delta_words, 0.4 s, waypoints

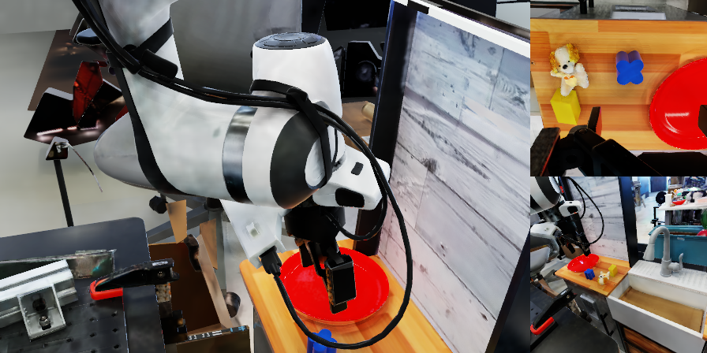R 77 483 528, 16 98 8, -35 -2 94, 87. Camera 613, 0 51 86, 100 0 0

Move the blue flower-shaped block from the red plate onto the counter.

R left 12 up 7 near 9 tipnear 2 ccw 1 tipleft 2 close 1
